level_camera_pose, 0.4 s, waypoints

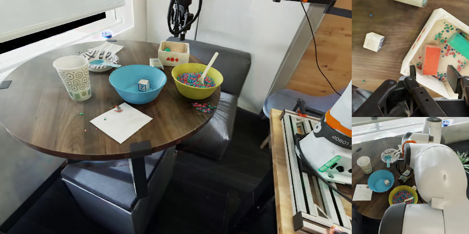R 35 238 782, 3 100 -4, -47 5 88, 47. Camera 359, 6 65 76, 100 -9 0
R509559446503600496453505588047

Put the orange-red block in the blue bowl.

R510566452501600493459507591046
